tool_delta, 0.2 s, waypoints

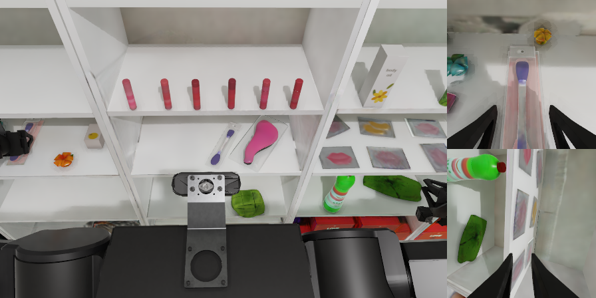R 533 655 436, -20 38 90, -8 -92 37, 21. L -599 685 612, -5 61 79, 100 0 6, 60. Camera 715, 1 76 65, 100 -1 0

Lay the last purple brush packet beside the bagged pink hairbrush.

R500500500500500500501 L497500500500499500501
